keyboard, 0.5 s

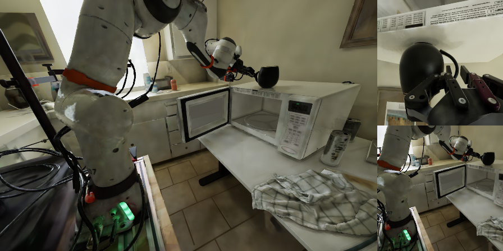R 390 91 864, 86 49 16, -19 0 98, 26. Camera 469, -4 41 91, 100 9 0

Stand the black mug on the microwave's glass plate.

> d19 f6 w5
